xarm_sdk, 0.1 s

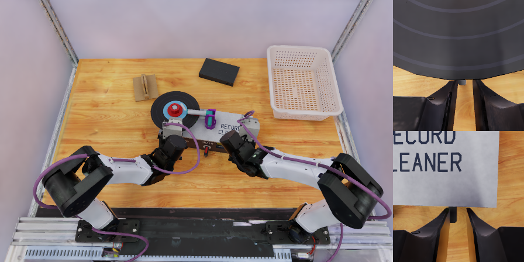R 272 -127 60, 73 -5 -69, -13 -99 -8, 20. L 303 108 59, 87 -7 -49, -11 -99 -6, 20. Camera -171 17 974, 50 1 -87, 1 -100 0
right.set_servo_cartesian([271.8, -127.1, 59.6, -173.7, -46.4, -12.3])
right.set_gripper_position(203)
left.set_servo_cartesian([302.9, 108.2, 59.0, -173.5, -60.4, -12.2])
left.set_gripper_position(196)

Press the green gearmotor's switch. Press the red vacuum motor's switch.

right.set_servo_cartesian([266.2, -140.7, 52.8, -179.0, -45.8, -9.5])
right.set_gripper_position(196)
left.set_servo_cartesian([301.3, 94.2, 61.1, -179.0, -60.5, -10.0])
